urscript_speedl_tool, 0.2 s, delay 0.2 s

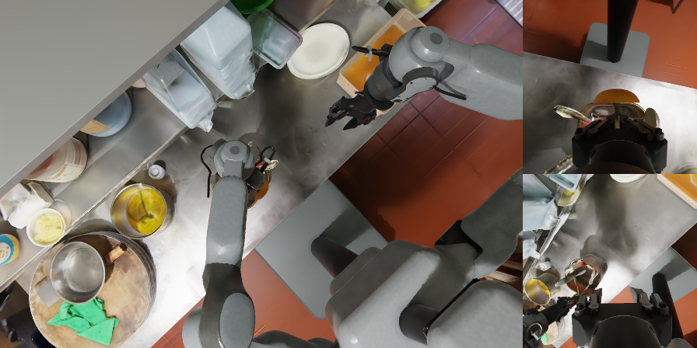R 195 868 189, -29 93 -20, 96 27 -11, 54. L -24 1059 35, 17 97 -19, -56 -6 -82, 10. Camera 1319, 0 100 7, 100 0 0

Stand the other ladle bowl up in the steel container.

speedl(in_tool([0.000, 0.000, 0.000, 0.00, 0.00, 0.00]), a=5) # right
rq_move(99) # right
speedl(in_tool([-0.030, -0.013, 0.119, 0.02, -0.01, 0.00]), a=5) # left
rq_move(255) # left
